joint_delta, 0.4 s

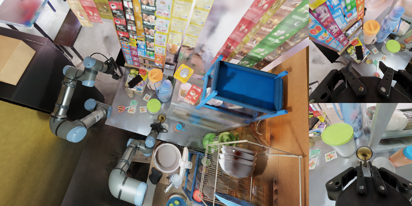R joints -43 -106 -128 4 86 5, 517 -55 126, 50 41 -76, 64 -77 0, 24. L joints -45 -54 -110 -84 71 40, 373 449 429, 47 1 -88, 1 -100 -1, 88. Camera 397 -198 1496, 12 25 -96, 90 -43 0

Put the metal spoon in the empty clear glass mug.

R496486506508504495476
